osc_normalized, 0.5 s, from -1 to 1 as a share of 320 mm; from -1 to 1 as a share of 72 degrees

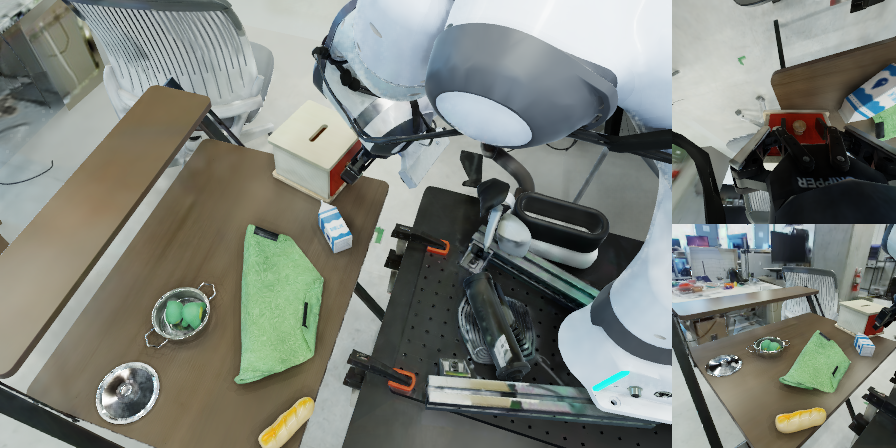R 495 -229 55, 41 -9 -91, 19 98 -1, 56. Camera 268 421 794, 23 -55 -80, -93 -38 0

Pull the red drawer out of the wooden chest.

[-0.001, -0.001, -0.001, 0.000, 0.000, 0.000, -0.19]
